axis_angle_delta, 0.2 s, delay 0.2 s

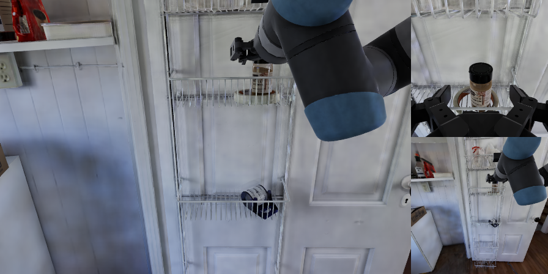R 568 299 336, 91 -25 -34, -27 -96 0, 85. Camera 34 546 398, 91 -20 -37, -23 -97 -3

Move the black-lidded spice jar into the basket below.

position: 3.1 -1.0 -0.9; rotation: -0.31 -0.95 0.07 7.6; gripper: 7.5
